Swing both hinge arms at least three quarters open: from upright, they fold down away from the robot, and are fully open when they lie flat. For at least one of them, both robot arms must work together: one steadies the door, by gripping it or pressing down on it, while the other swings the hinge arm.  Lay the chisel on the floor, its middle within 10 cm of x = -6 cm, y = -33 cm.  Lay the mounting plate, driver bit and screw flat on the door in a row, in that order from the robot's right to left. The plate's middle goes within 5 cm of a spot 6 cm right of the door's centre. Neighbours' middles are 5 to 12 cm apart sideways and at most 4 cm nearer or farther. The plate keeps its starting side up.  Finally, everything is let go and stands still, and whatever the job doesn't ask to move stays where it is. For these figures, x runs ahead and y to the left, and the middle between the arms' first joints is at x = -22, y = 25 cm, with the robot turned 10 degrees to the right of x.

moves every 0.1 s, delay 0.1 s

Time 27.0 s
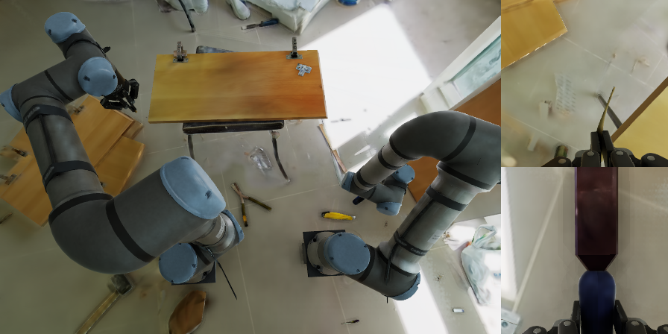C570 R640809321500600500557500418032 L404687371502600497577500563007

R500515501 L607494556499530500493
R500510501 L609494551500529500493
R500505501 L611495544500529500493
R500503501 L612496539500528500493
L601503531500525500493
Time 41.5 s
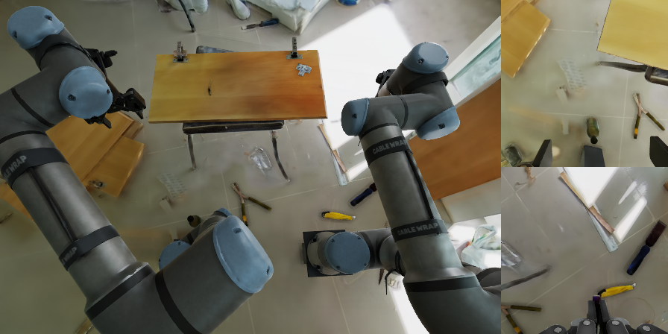C570 R585689351500600500594500467007 L412660338500600500595500531087

R377493561500488500493
R377494561500488500493
R377494561500488500493
R377494561501488500493
R377494561501488500493
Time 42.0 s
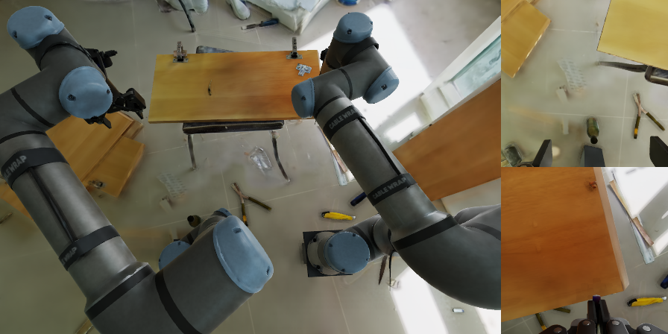C570 R549687370500600499598500479007 L412660338500600500595500531087

R377494561501488500493
R377494561500488500493
R378494561500488500493
R379495560500489500493
R380496560500489500493
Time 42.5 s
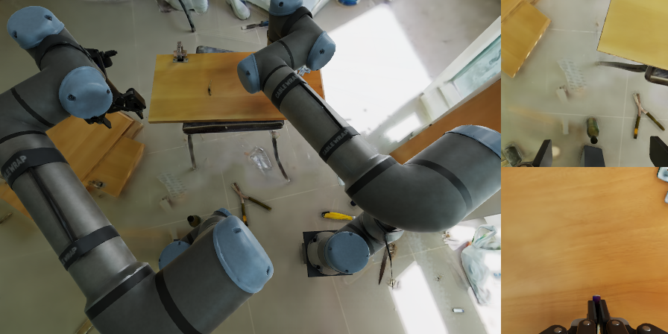C570 R513686389500600500600500491007 L412660338500600500595500531087

R393503553500490500493
R405510547500491500493
R430520534500493500493
R451529524500495500493
R471530514500497500493
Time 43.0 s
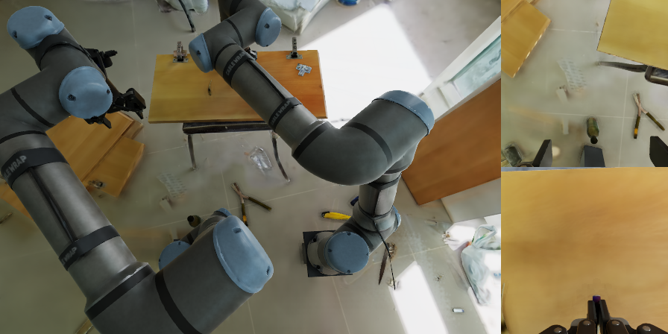C570 R485688404500600499600500500007 L412660338500600500595500531087

R484529508
R492523504
R497518502
R499512501
R500507500
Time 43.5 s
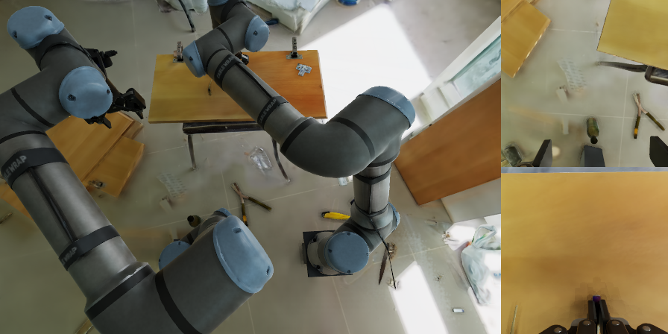C570 R481696406500600500600500501007 L412660338500600500595500531087

R500504500
hold
hold
hold
hold
R500500500500500500518
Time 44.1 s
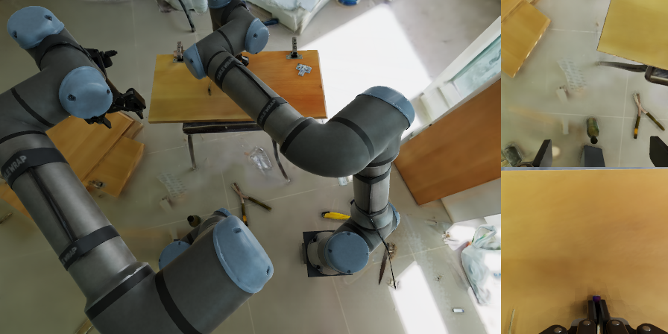C570 R481697406500600500600500501007 L412660338500600500595500531087

R500499500500500500518
R500499500500500500518
R500499500500500500518
R500496500500500500508
R500494500
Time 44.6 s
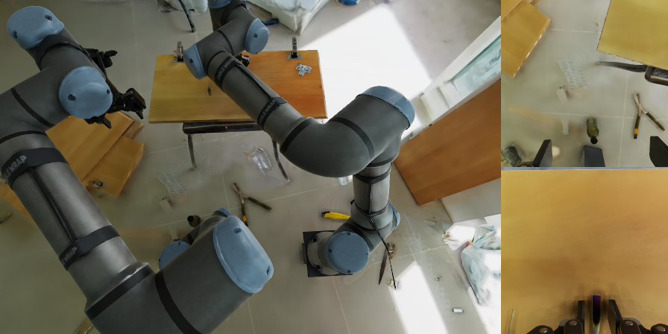C570 R481697406500600500600500502024 L412660338500600500595500531087

R501485501
R502476501
R514466502
R526458504500499501500
R546457507501493501500
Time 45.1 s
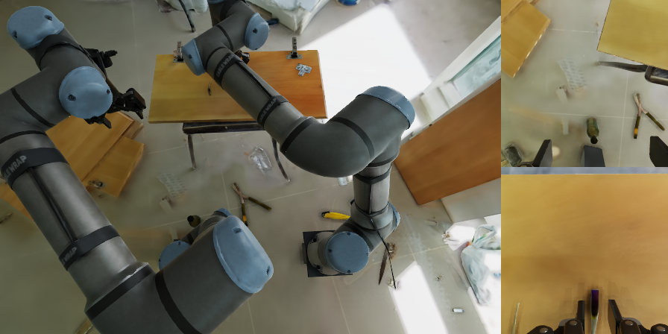C570 R482691406501600499600499502024 L412660338500600500595500531087

R563460509501488501500
R575469511500477501510
R582478512500469500510
R586487512500461500518
R587492511500455500518
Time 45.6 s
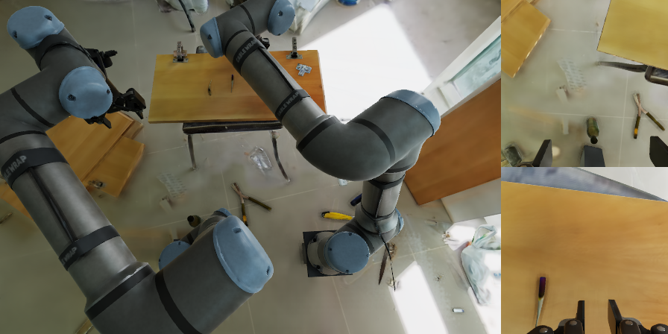C570 R502682409500600499597500522033 L412660338500600500595500531087

R587496511500452500517
R587497511500450500515
R586498512500449500516
R586499512500449500515
R579499511500453500514
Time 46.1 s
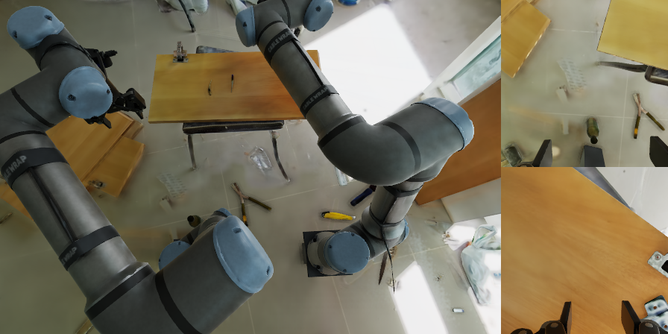C570 R528681412501600499574500567050 L412660338500600500595500531087

R573499510500457501513
R556499507501467501508
R542498505501475501506
R526498503501485500500
R515498501500491500500
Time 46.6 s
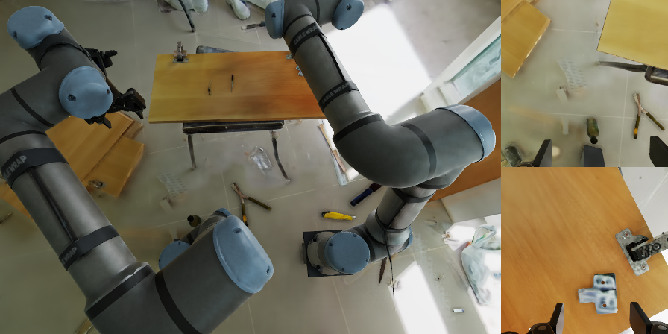C570 R546682414500600500544500590063 L412660338500600500595500531087

R508498501500496500500
R505498500
R503498500
R502498500
hold
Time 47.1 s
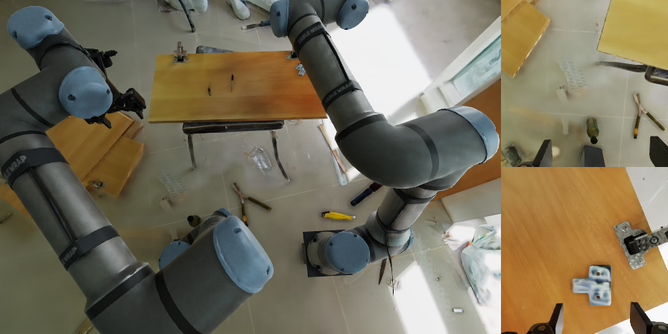C570 R548681414501600499541500591063 L412660338500600500595500531087

hold
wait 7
R499505500
R499509500
R498521500
R498532500
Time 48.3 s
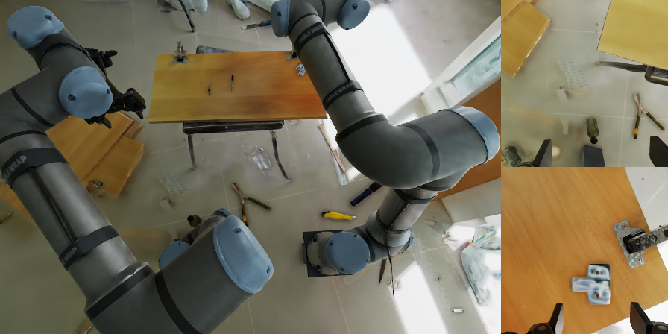C570 R548682415500600500541500591063 L412660338500600500595500531087

R498539500
R498542500
R498538500
R499533500
R499525500
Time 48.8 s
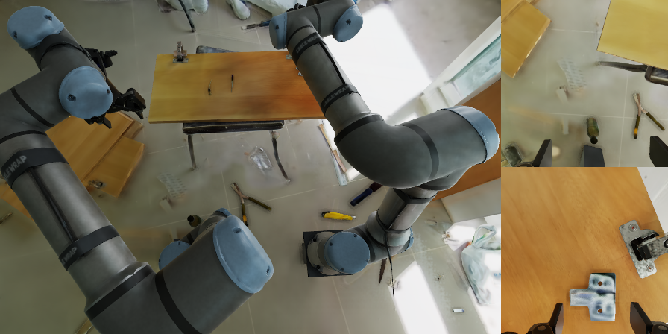C570 R548692415500600500541500591063 L412660338500600500595500531087

R499519499
R499514499
R499511499
R500508500500500500495
R500506500500500500495
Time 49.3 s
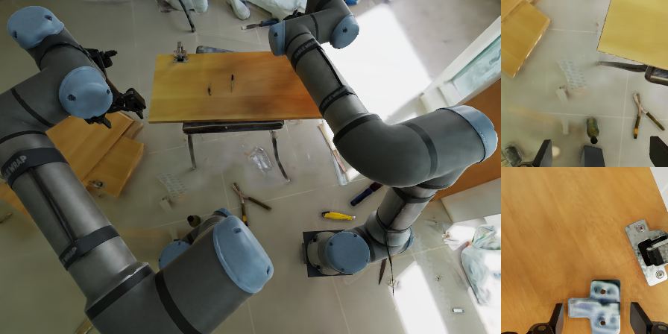C570 R547696415500600500541500591063 L412660338500600500595500531087

R500504500500500500460
R500503500500500500460
R500502500499500500460
R500502500499500500460
R500502500499499500460
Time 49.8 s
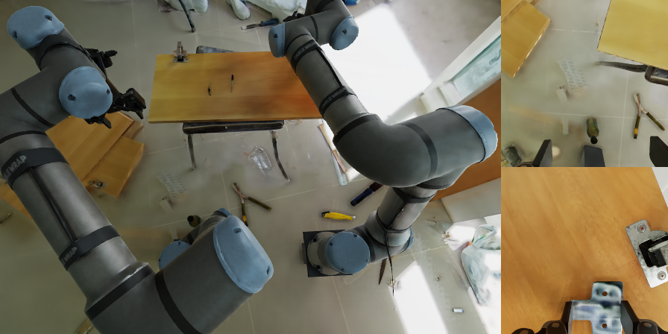C570 R547697415500600500541500591047 L412660338500600500595500531087

R500502500499499500460
R500501500500499500460
hold
hold
R500499499
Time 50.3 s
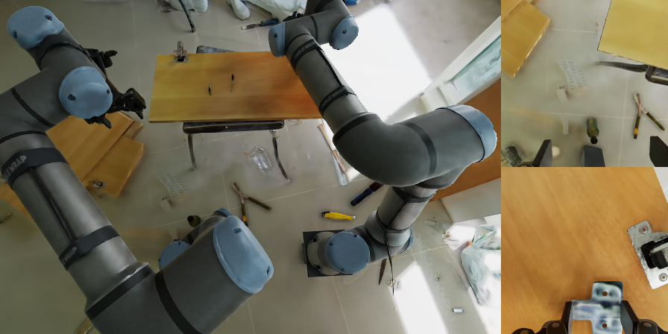C570 R547697415500600500540500591047 L412660338500600500595500531087

R500497499
R494490497
R489482496
R470476491500495500490
R452472487500491500490
R430477480500483500490
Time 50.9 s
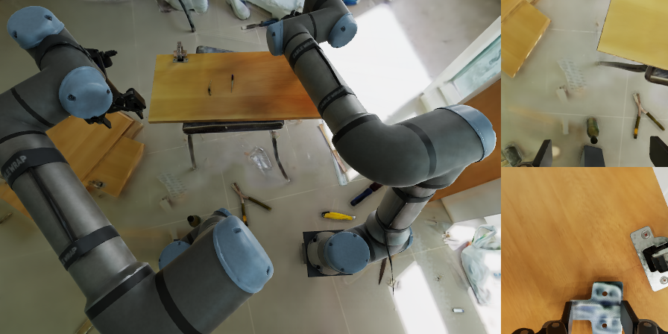C570 R543694413500600499539501592047 L412660338500600500595500531087

R412482475501477500490
R402489472501472500490
R396494470501469500490
R407502474501472500490
R420509477500475500490
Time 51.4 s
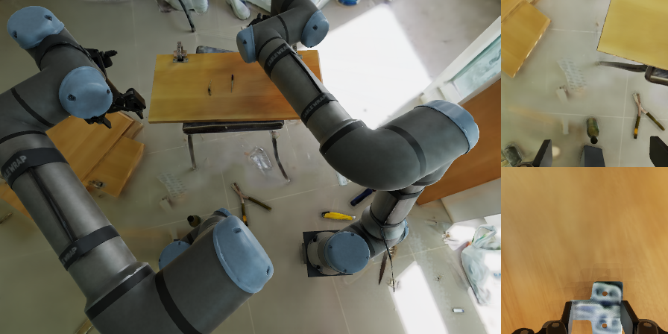C570 R516690406500600500514500599047 L412660338500600500595500531087

R444516484500482500490
R463520490500488500490
R479518494500493500490
R489516497500497500490
R495511498
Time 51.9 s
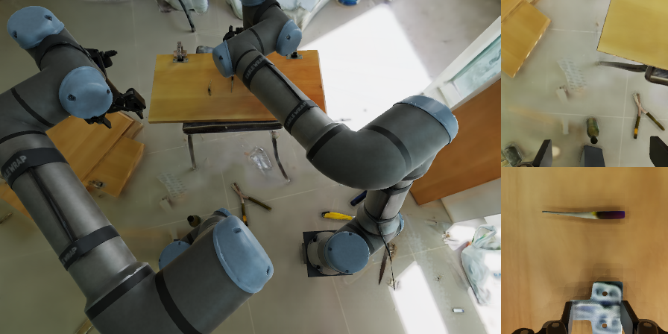C570 R502695403500600500499500600047 L412660338500600500595500531087

R497507499
R499504499
R499502500
hold
hold
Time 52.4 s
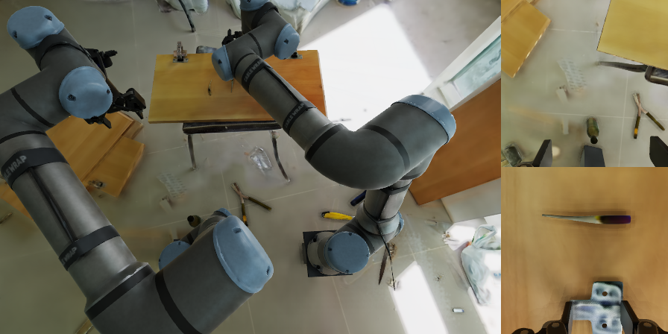C570 R502697403500600500499500600047 L412660338500600500595500531087

hold
R500500500500500500516
R500500500500500500516
R500499500500500500516
R500499500500500500516
R500497500500500500513
